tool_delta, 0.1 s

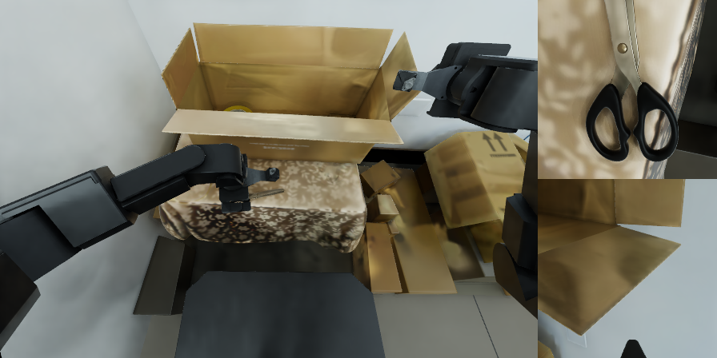R 296 253 359, 7 45 89, 4 -89 45, 0. L -86 519 259, 0 99 16, 10 16 -98, 95. Base. Camera 591, -1 87 49, 100 1 0

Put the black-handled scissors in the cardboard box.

R500500500 L502494501500499501501 B500500500
